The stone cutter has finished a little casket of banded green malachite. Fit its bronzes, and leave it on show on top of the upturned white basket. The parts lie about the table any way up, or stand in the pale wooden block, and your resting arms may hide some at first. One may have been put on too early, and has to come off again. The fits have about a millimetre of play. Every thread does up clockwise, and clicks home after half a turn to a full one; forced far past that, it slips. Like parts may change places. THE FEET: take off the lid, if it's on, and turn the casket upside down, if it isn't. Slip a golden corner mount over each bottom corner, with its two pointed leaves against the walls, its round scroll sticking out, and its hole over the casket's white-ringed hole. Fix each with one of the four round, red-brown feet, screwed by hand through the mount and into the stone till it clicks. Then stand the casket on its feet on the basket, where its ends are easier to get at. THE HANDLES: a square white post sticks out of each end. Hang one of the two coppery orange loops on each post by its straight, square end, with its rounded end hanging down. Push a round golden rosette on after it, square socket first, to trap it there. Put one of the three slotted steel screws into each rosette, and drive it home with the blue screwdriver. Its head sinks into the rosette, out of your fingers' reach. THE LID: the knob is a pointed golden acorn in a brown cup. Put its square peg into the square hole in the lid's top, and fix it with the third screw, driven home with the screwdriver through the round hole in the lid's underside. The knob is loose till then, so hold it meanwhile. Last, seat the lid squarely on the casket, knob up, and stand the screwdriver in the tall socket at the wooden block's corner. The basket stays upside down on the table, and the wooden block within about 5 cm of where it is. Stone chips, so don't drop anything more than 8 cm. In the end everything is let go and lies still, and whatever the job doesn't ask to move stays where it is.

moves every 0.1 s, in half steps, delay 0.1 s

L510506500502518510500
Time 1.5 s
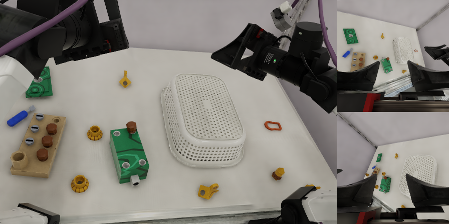C545 R554601399442526577577548542091 L484588374523542588589455498090

L523512497507536521500
L531532499510562538500
L534548503514580551500
L531560509515590559493
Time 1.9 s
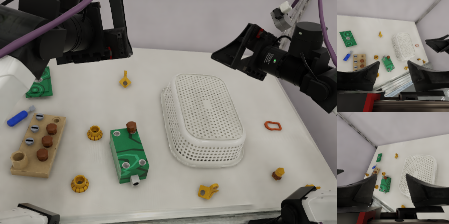C545 R554601399442526577577548542091 L487592373535546582592466480090

L534566513516596563493
L532568513516598563491
L529576509514598565500
L524578504512598565494
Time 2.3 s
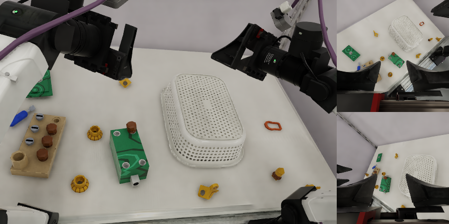C545 R554601399442526577577548542091 L492603375552556564580493441080

L522574503511598562500
L522566501511598560494
L524556504513600559500
L526554500513602559494
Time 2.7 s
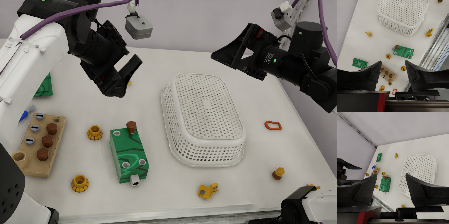C545 R554601399442526577577548542091 L493616377555571544553510416075

L526554500511602558500
L522558503511600560493
L517558505509598562495
L513560508509596562493
